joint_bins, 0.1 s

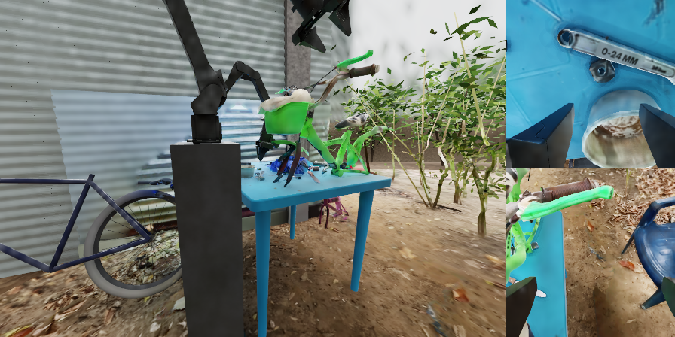R joints 0 69 73 -44 0 0, 348 -211 458, 76 0 -65, -1 -100 0, 86. L joints -2 126 64 -43 -2 6, 283 206 88, -25 4 -97, -13 -99 0, 46. Camera -13 -641 205, 29 94 -19, 96 -29 0

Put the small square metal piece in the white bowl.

128 128 128 128 128 128 254 128 129 128 129 128 128 136
